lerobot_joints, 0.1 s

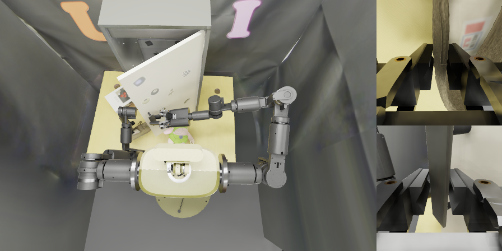R joints 16 86 -14 -100 43 0 61, 268 157 520, -3 96 -26, 100 4 0, 20. L joints -97 -106 97 -105 24 120 50, 324 415 84, -10 11 -99, -75 -66 0, 14. Camera -47 -27 1421, 31 -1 -95, 2 -100 1
{"right_j1.pos": 16.2, "right_j2.pos": 85.7, "right_j3.pos": -13.9, "right_j4.pos": -100.4, "right_j5.pos": 43.0, "right_j6.pos": 0.2, "right_j7.pos": 61.1, "right_grip.pos": 26, "left_j1.pos": -97.4, "left_j2.pos": -106.3, "left_j3.pos": 96.7, "left_j4.pos": -105.5, "left_j5.pos": 23.7, "left_j6.pos": 119.8, "left_j7.pos": 49.7, "left_grip.pos": 18}

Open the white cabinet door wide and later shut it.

{"right_j1.pos": 18.0, "right_j2.pos": 85.2, "right_j3.pos": -16.2, "right_j4.pos": -100.3, "right_j5.pos": 42.9, "right_j6.pos": -4.2, "right_j7.pos": 61.7, "right_grip.pos": 21, "left_j1.pos": -97.4, "left_j2.pos": -106.3, "left_j3.pos": 96.7, "left_j4.pos": -105.5, "left_j5.pos": 23.7, "left_j6.pos": 119.8, "left_j7.pos": 49.7, "left_grip.pos": 0}
